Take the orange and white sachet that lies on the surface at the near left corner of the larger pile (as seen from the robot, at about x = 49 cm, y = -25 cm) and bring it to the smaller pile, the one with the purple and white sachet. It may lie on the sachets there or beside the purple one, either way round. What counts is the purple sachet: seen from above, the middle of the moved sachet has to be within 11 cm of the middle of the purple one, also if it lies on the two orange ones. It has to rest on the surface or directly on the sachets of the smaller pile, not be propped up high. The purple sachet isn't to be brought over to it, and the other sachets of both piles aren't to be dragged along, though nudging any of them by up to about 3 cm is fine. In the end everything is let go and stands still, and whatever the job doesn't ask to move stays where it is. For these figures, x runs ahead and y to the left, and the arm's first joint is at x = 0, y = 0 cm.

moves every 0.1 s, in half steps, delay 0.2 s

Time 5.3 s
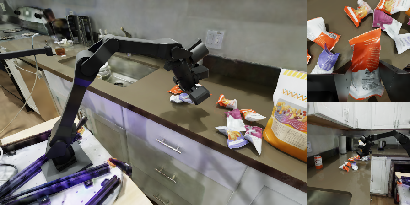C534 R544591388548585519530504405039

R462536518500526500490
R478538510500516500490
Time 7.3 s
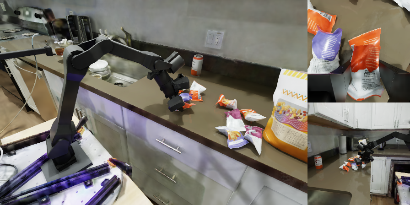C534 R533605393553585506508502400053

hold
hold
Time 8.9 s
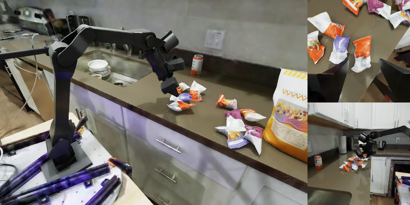C534 R526586393553585506509502400060

hold
hold
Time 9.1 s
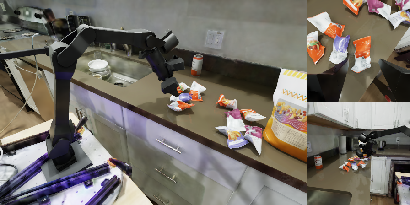C534 R526586393553585506509502400060

hold
hold
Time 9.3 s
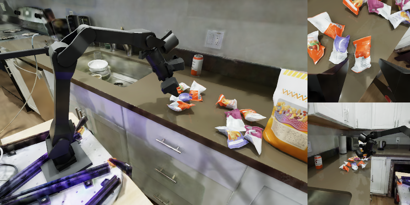C534 R526586393553585506509502400060

hold
hold
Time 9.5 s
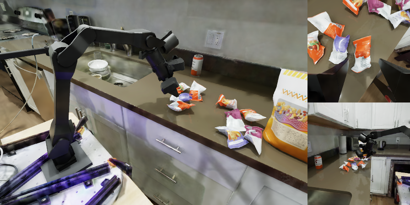C534 R526586393553585506509502400060

hold
hold
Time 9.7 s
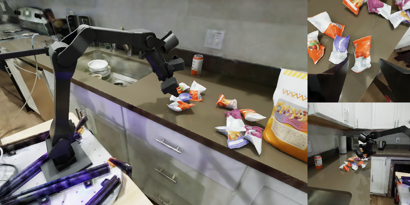C534 R526586393553585506509502400060

hold
hold
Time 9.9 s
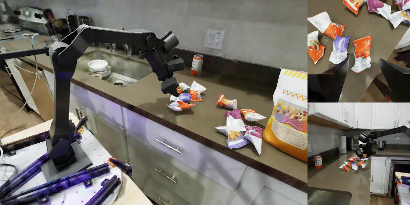C534 R526586393553585506509502400060

done
